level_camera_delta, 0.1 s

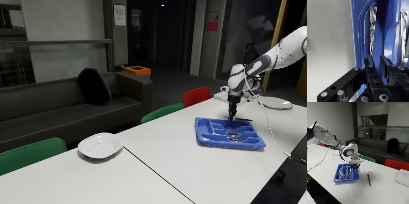R 504 541 1126, 0 100 0, -17 0 -99, 17. Camera 615, 1 37 93, 100 -3 0

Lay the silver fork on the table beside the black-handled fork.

R499506501500500500501
